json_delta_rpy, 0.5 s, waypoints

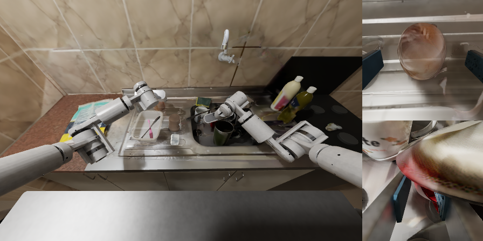R 622 -217 -19, 55 -7 -83, 21 -95 22, 23. L 704 163 88, 65 -2 -76, -3 -100 0, 94. Base. Head 0 49. Camera 61 1 614, 66 0 -75, 0 -100 0

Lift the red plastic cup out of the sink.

{"right": {"position": {"x": 4.7, "y": 2.7, "z": -4.3}, "rotation": {"roll": 0.1, "pitch": -0.1, "yaw": -0.2}, "grip": 0.24}, "left": {"position": {"x": -19.8, "y": 4.4, "z": 32.9}, "rotation": {"roll": 0.4, "pitch": 0.8, "yaw": 0.4}}, "base": {"forward": 0.0, "left": 0.0, "turn_left": 0.2}}
